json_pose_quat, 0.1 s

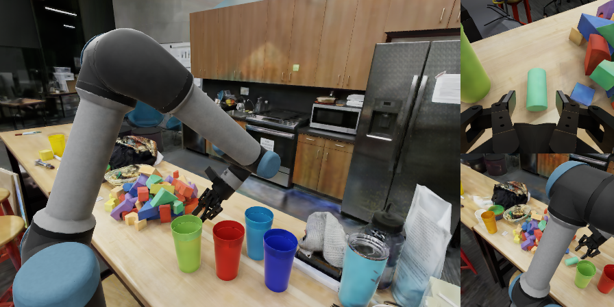R 434 18 79, -52 47 -71, 68 74 -1, 52. Camera -145 -393 562, 84 42 -33, 46 -89 2
{"arm": {"position": [0.434, 0.018, 0.079], "rotation": [0.355, -0.338, -0.861, -0.133], "gripper": 0.052}}

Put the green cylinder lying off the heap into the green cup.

{"arm": {"position": [0.434, 0.020, 0.076], "rotation": [0.356, -0.331, -0.863, -0.138]}}
